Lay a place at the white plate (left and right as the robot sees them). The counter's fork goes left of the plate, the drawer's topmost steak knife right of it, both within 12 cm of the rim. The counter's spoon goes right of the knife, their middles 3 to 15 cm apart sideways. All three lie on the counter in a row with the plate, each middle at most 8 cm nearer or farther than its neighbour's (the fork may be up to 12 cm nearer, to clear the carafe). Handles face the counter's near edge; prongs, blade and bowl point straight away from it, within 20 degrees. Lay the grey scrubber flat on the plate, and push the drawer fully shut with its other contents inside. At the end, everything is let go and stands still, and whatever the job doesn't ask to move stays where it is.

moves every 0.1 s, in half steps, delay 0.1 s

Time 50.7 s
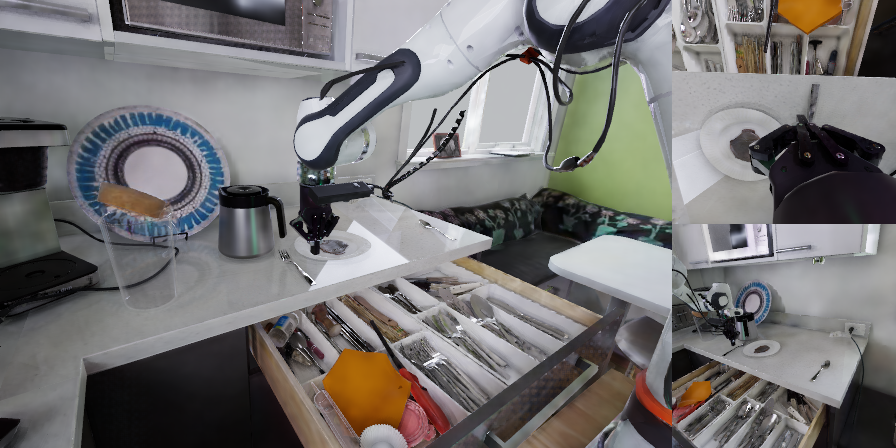C519 R495584433502600501418502443000e575470360

R576502473497494503500
R575502475497494503500
R577500476497494503500
R585500477498494505500
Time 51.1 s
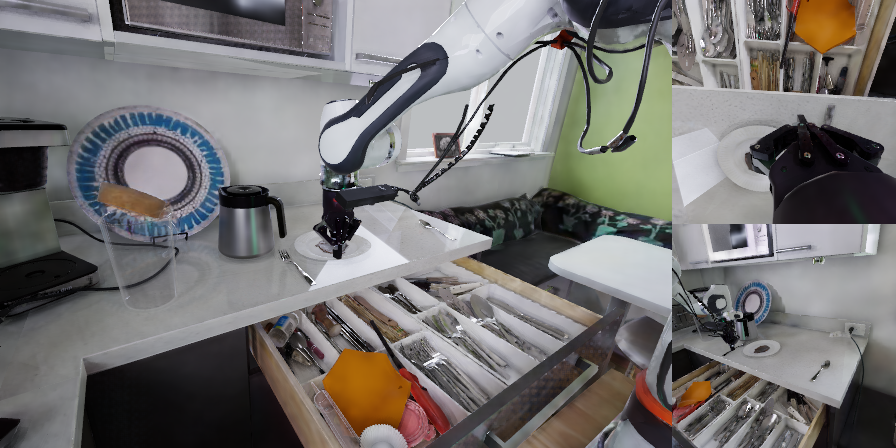C519 R506586430503600501420503441000e581465356

R567496482498496505500
R572496482498496505500
R575494484498496504500
R587496482498494504500
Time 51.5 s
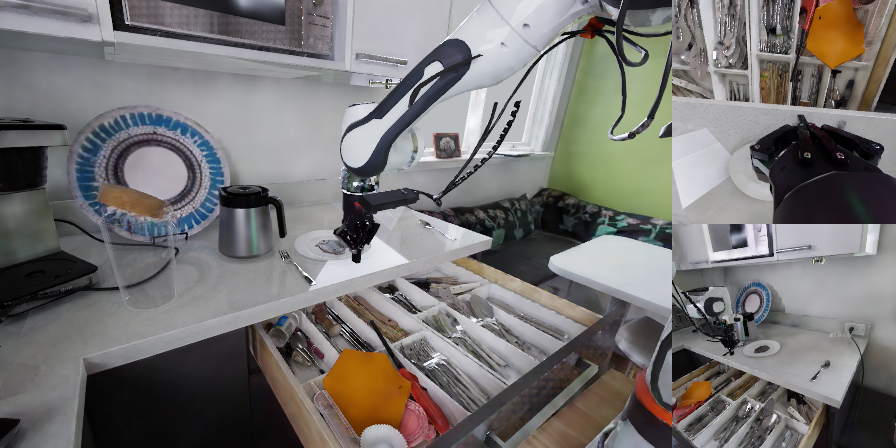C519 R517587428503600500421502439000e587461352

R568494487
R569496488500496504500
R572498487499496506500
R584500485499496506500
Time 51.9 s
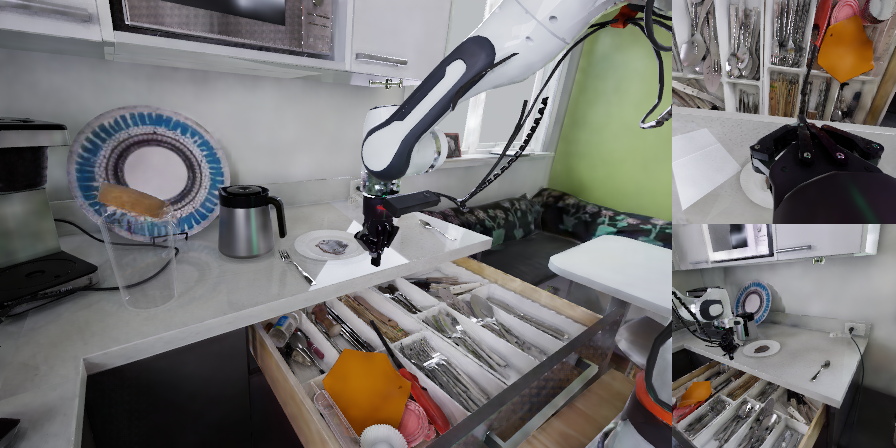C519 R529588426503600500422502437000e591458348

R566498490499496506500
R561514491500496504500
R556530493500494504500
R552540493500494504500
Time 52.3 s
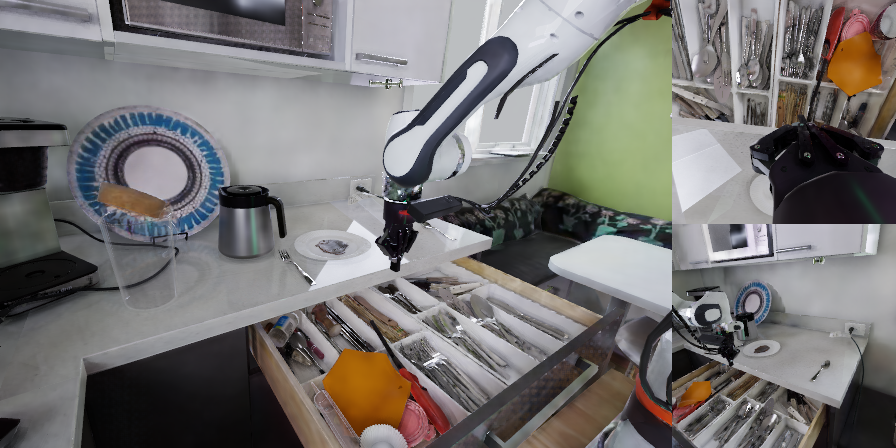C519 R540590423503600500424502435000e595456345

R541560497500494504500
R525574503500494504500
R510572507498494504500
R500584513498496504500
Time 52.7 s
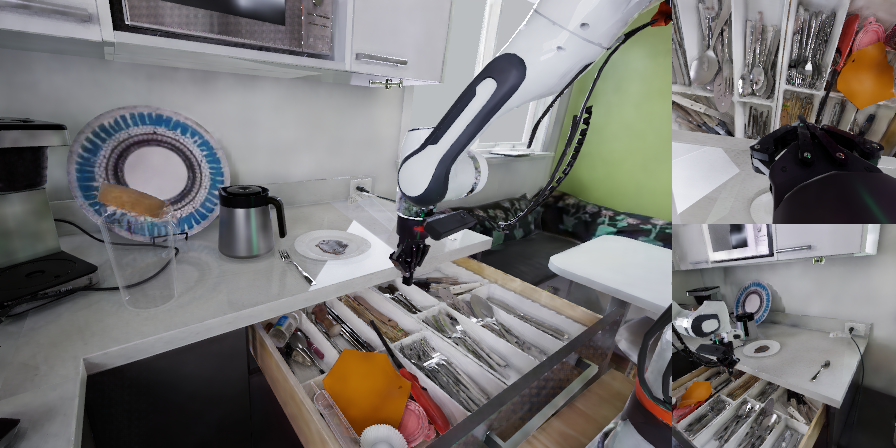C519 R547598421502600501426502433000e595457346

R496592518498496504500
R495588522
R495594522499496502500
R495598522499494502500
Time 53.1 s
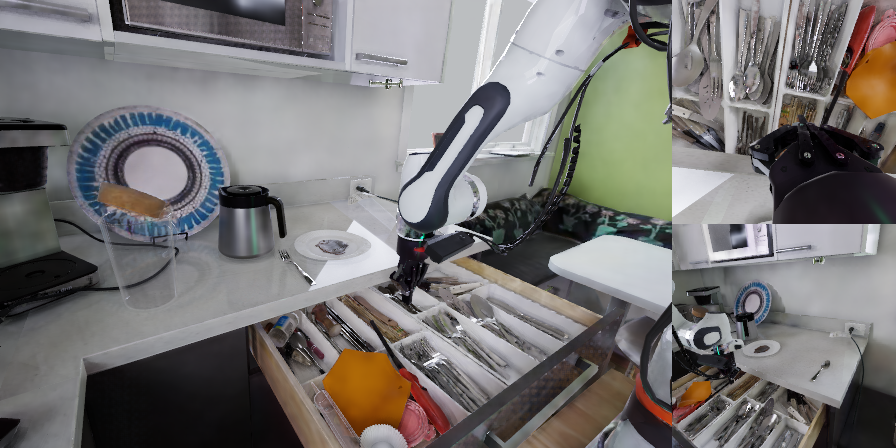C519 R547610420501600500427501432000e591460353

R494588524
R498584523
R501578522500496500500
R499558526
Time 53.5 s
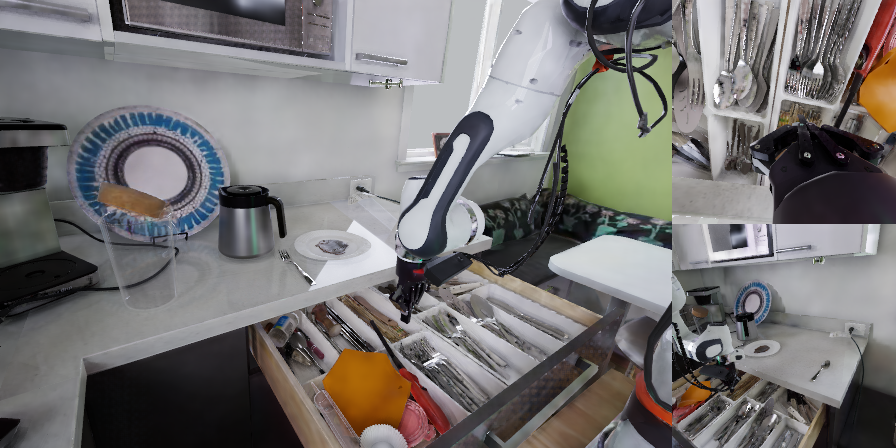C519 R548622418500600499428500431000e587465361

R505540518
R510524511
R515514505
R518508499
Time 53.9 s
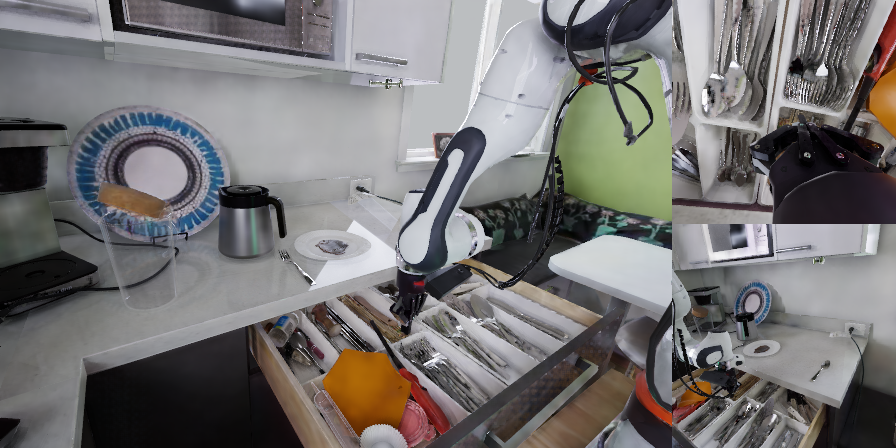C519 R548628417500600499428499430000e585468365

R521506497
R518502499
R522502495
R525502489
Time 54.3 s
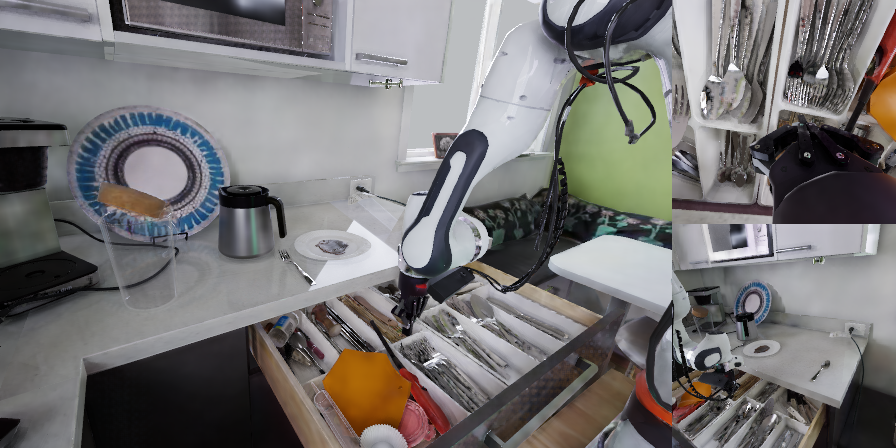C519 R549628416499600500428499430000e585468365

R528502486
R531502481
R530502483498496495500
R528502486498496495500
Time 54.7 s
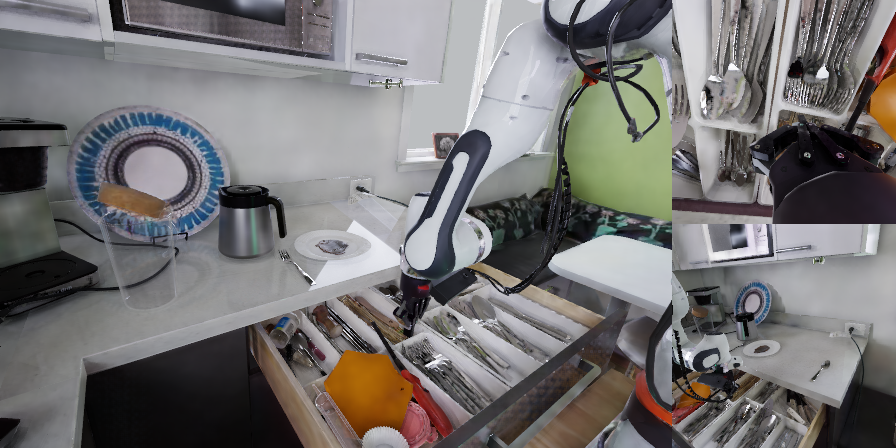C519 R550628414499600501428500430000e585468364

R524502491
R521500497
R517500501
R516500503
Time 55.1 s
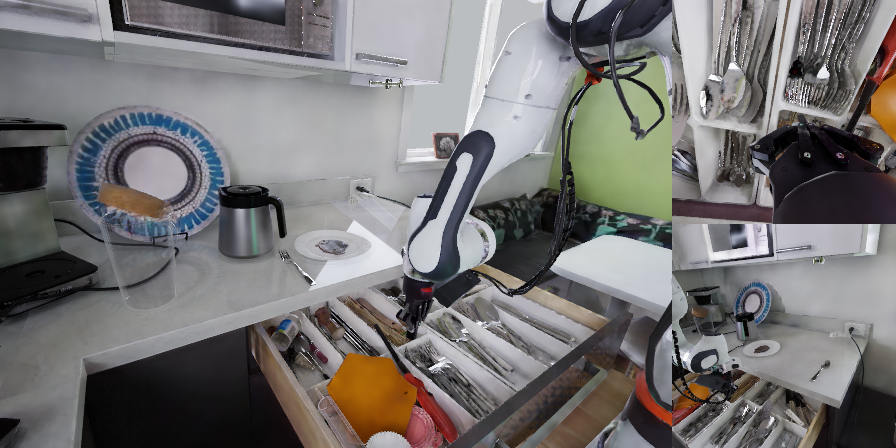C519 R551629413499600500429500429000e586468364

R514498504
R510498502
R505498498
R502498496
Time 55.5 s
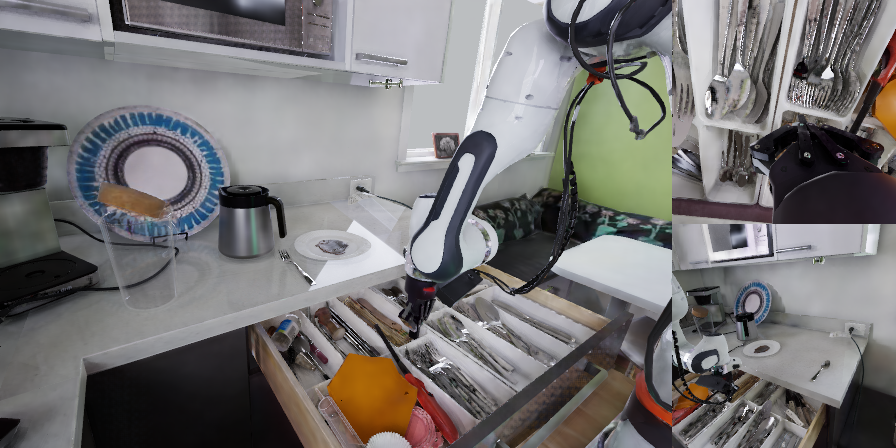C519 R553629413500600501429501429000e586468364

R500500496
R500500496
hold
hold
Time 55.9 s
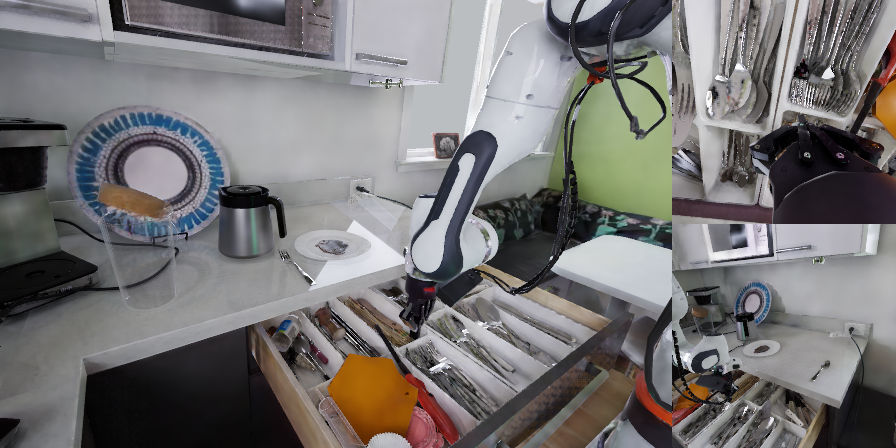C519 R553629413501600500430501429000e586467364

hold
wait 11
R498462505504492502500
R494426508507482503500
R510398526511468505538
